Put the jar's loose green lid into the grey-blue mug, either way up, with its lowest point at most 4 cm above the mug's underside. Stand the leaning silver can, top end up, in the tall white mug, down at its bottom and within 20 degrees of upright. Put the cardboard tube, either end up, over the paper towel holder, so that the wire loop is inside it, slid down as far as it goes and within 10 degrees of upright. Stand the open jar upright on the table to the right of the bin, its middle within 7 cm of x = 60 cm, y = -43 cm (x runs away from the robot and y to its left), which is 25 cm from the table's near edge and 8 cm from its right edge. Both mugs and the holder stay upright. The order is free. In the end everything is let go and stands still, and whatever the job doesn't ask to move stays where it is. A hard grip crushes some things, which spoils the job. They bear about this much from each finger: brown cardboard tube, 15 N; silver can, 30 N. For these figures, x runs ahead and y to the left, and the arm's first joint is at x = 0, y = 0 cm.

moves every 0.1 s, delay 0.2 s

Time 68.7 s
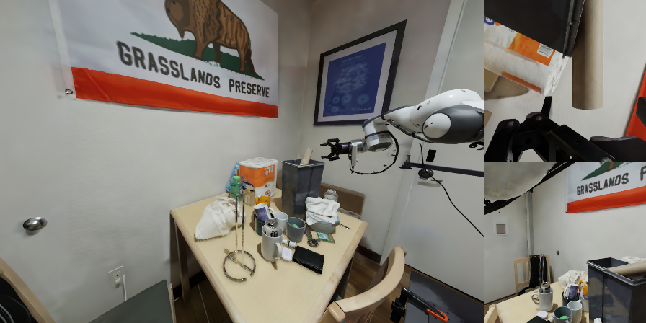C512 R627531482409522534468409475088e661492345

R500500498
hold
hold
hold
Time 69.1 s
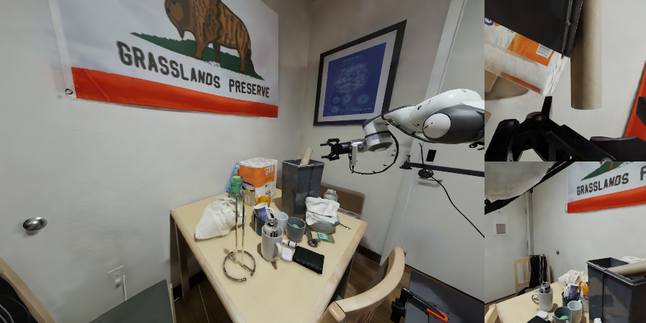C512 R627531482408522534469408475088e660492345

R488503504
R475505510
R466507515501501499500
R463508519
R470508520501502498500
R476508519501503498500
R483507518501503498500
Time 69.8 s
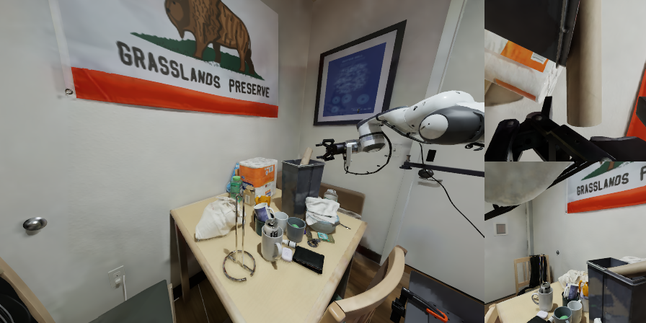C512 R617532484408521532470408474088e658493346

R486506517501503499500
R488505516501503499500
R489505515501504499500
R490505514501504498500
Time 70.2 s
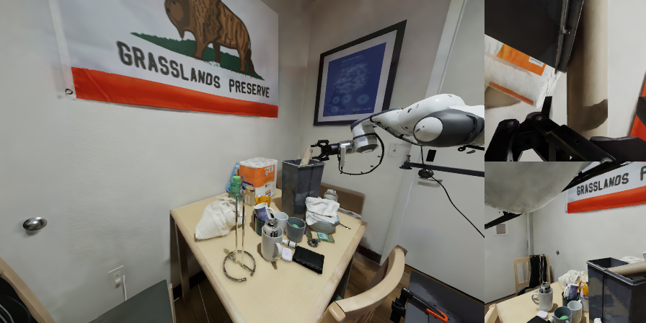C512 R612533486407521531470408473088e656495348

R490505513500504498500
R489504513500503498500
R490504513500503498500
R493504512501503498500
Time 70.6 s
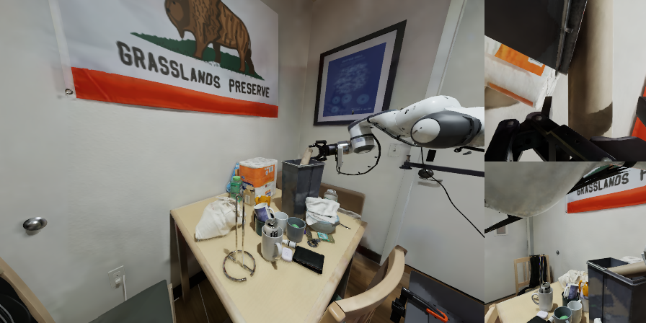C512 R609534487408521532470408474088e655496349

R496504511501503498500
R498504510501503498500
R499503509501503498500
R499503509501503499500
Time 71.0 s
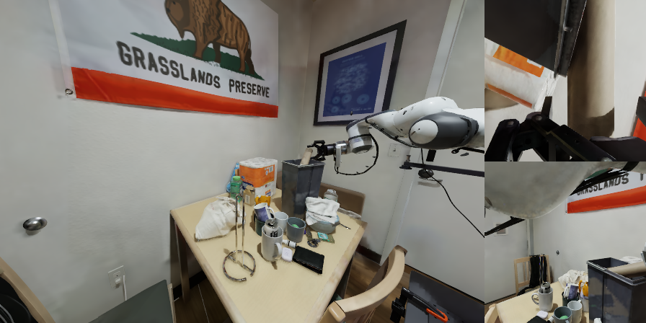C512 R608534488407521531470408473088e655496350

R498503507
R498502505
R498501503
hold
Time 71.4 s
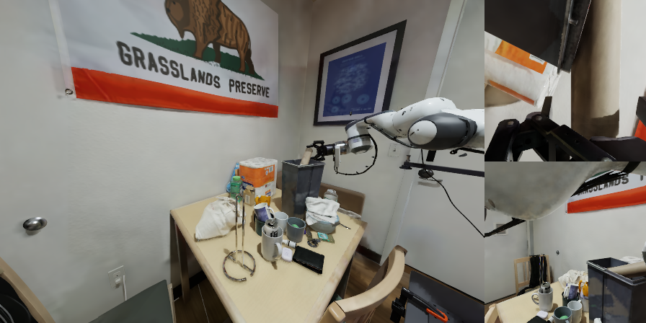C512 R607535490408522534468409474088e654497350

hold
hold
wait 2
R501500499500500500460
R501500499500500500460
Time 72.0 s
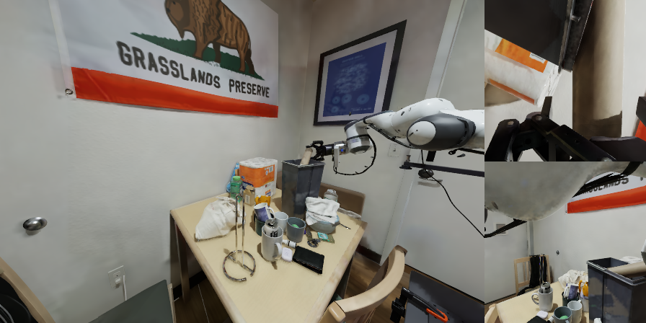C512 R607535490409522534468409474088e654497350

R501500499500500500462
R501500499500500500472
R501500499500500500481
R501500499500500500491
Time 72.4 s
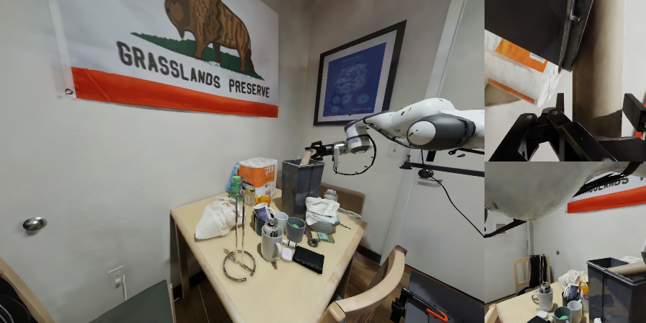C512 R607535490409522534468409474056e654497350

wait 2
R501492499
R501483499
R501469499
R500459498
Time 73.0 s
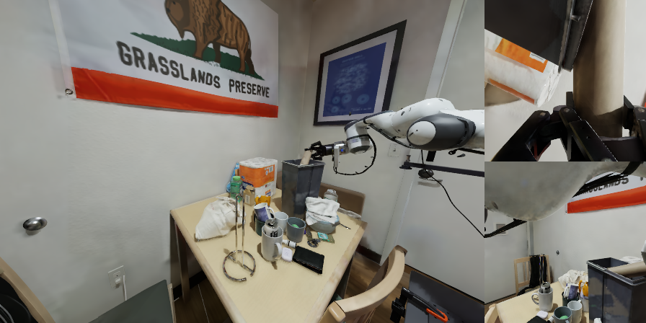C512 R607535490409522534468409473047e654497350

R500448496
R500442493
R499438488497499498500
R499435483497499498500
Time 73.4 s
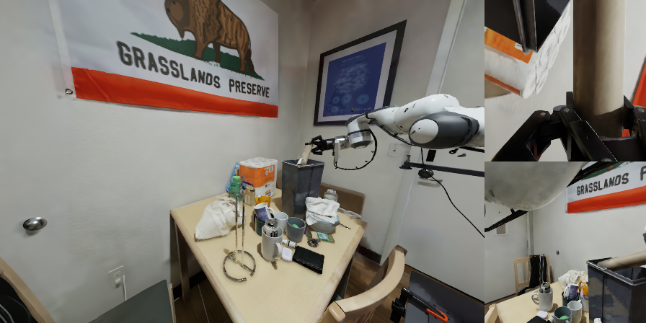C512 R607521491409520536470409472047e654495348

R498438480497499498500
R497443479497498498500
R497464483497498497500
R497483487497497497500
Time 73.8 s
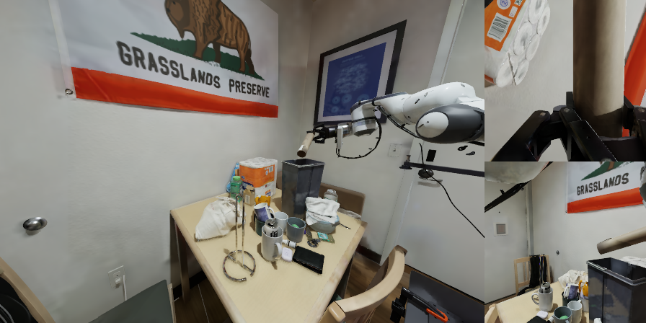C512 R607501488409519537469409472047e655491345

R497499491496497498500
R497506492496497498500
R498506493496497498500
R498506493497497498500
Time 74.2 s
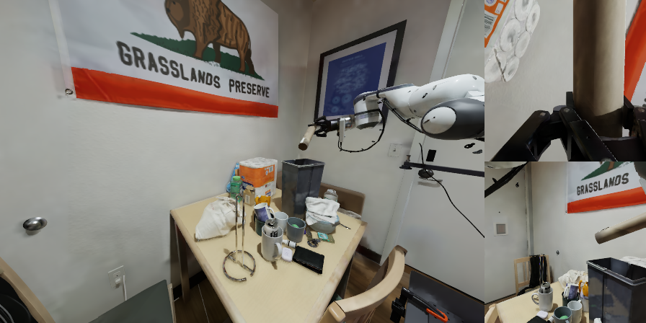C512 R607495487409519537469409472047e655489343

R498504495497498498500
R498502497
R499501498
hold
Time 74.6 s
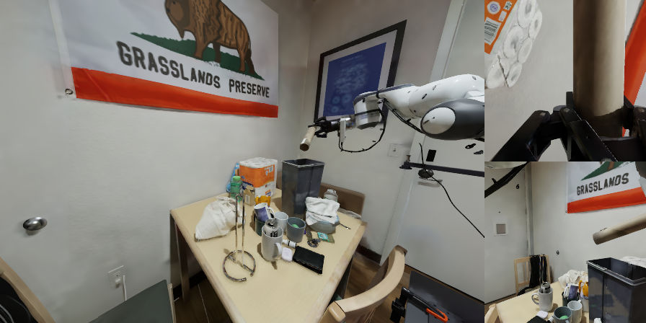C512 R607496485409522535468409474047e655489343

hold
hold
hold
hold
hold
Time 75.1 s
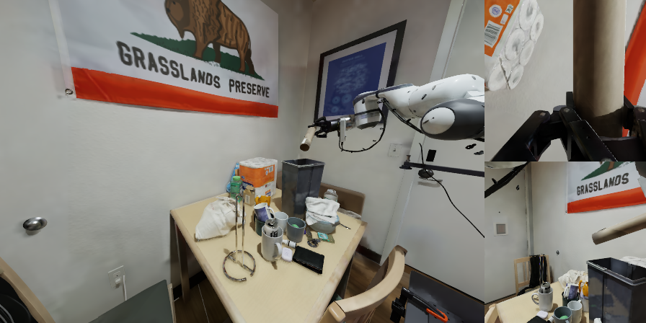C512 R607496485409523534468409474047e654489343

hold
R491498490503499500500
R483497479506497499500
R474496468508496499500
R470495459510495499500
R469496453511495499500
R470497451512496499500
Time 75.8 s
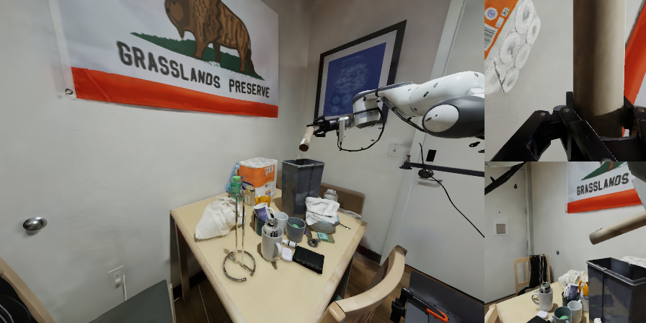C512 R601495480408522531468410469047e653486339

R471498451512496499500
R471499452512497499500
R470499454513498499500
R470500455513498499500
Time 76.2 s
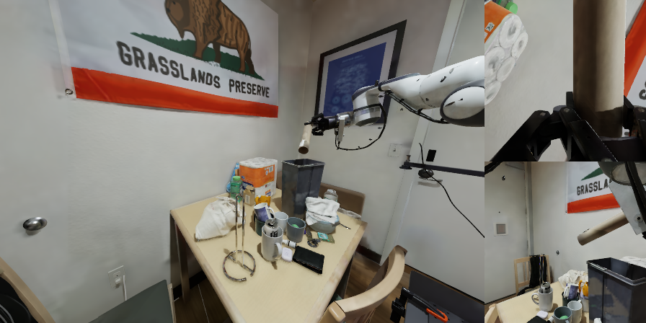C512 R592493468406521526470414459047e651480331

R469500455513498499500
R469500456513498499500
R469500457513498499500
R469500457513498500500
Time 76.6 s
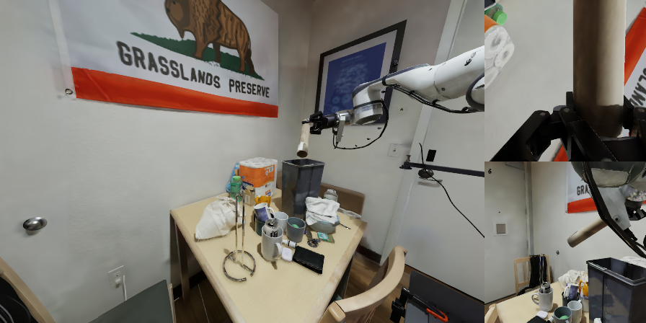C512 R583491456405520522471419449047e650475322

R469500458513498500500
R469500458514499500500
R469501459514499499500
R469501458514498499500
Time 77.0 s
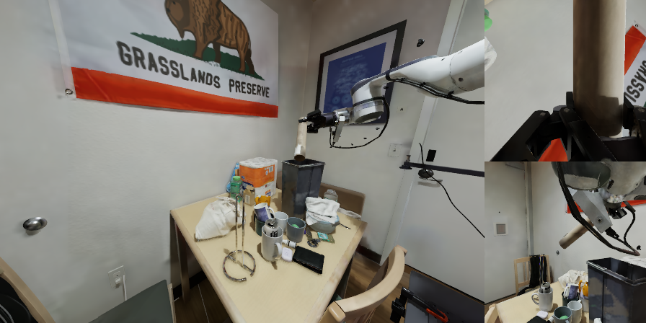C512 R574490446404519518474424441047e650472314

R469501458514498499500
R469501460514498499500
R469502461514498499500
R468503461514498499500
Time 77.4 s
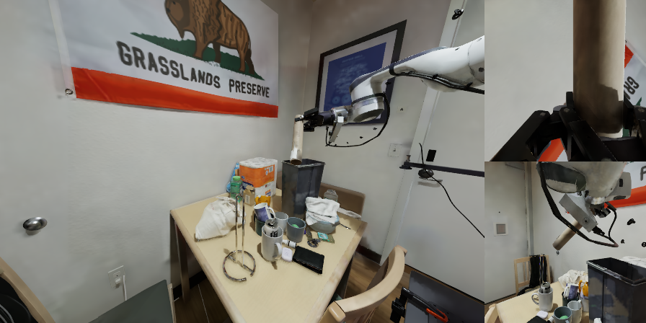C512 R564489433403519514477432430047e649469306

R468503461514498499500
R468503462515498499500
R468503462515498499500
R468503463515498499500
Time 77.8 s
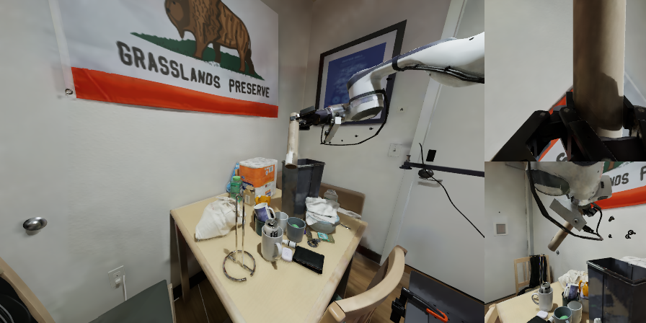C512 R555488424402519510480439423047e649468301

R467504463515498499500
R467504464515497499500
R467505464515497499500
R468505465515497499500
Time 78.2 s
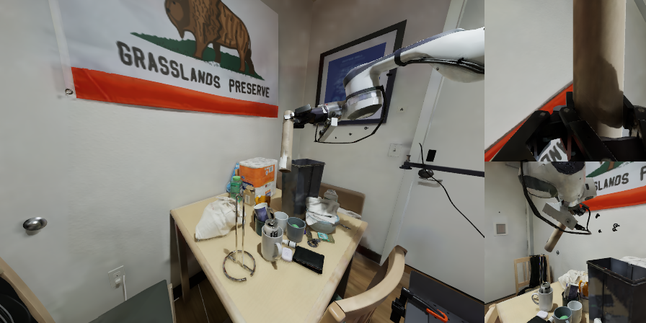C512 R543488412402519505486450415047e649467296

R467505466515498499500
R467505466515498499500
R467505466515497499500
R467505466515497499500
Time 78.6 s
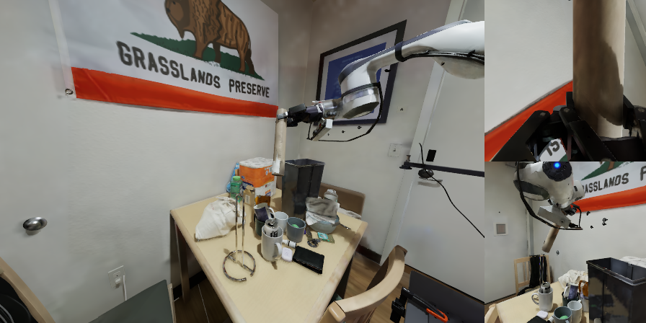C512 R534488403402520501490459410047e649467294

R467506467515497499500
R467506468516497499500
R467506468516497499500
R466505468516497499500
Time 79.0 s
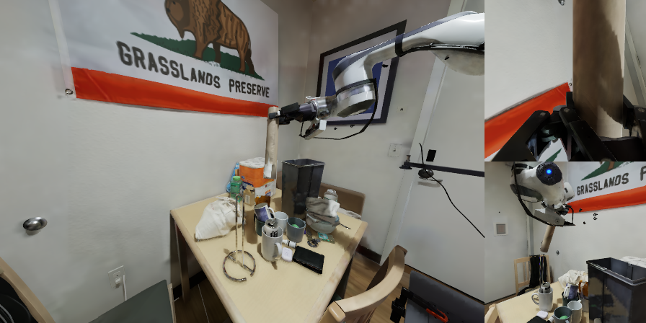C512 R523488392402521497496469405047e648467292

R466504468516497499500
R466503469516497499500
R465503470516497499500
R465502472515497499500
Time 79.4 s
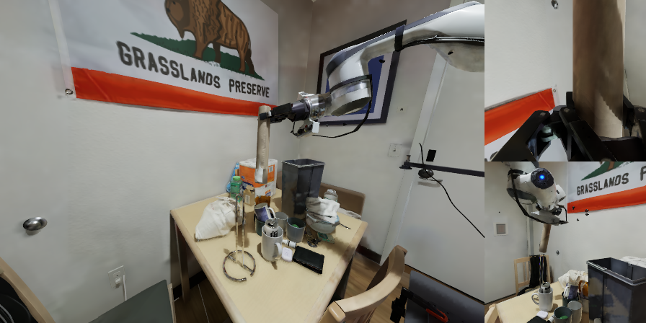C512 R511489380403523493503482402047e646467291

R474502482512498499500
R476505486511499499500
R478507490510500499500
R478509491509500499500
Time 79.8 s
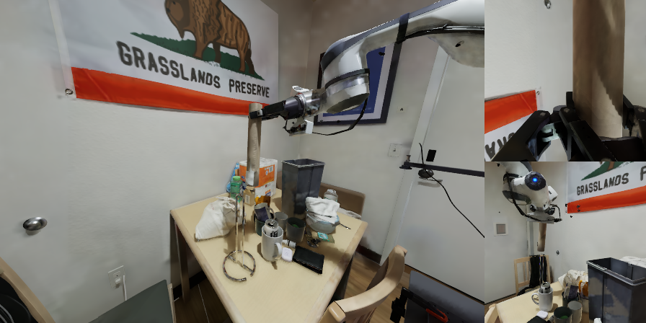C512 R503488371403524490508491401047e645467290

R480509492508500499500
R482509494507500499500
R484508496506501499500
R486508498506502500500
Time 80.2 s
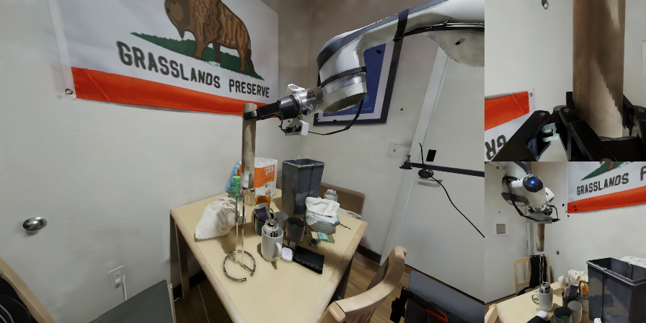C512 R499490367404525489510494401047e644467290

R487507498506502500500
R488507498506502500500
R488507498505502500500
R488506498505502500500
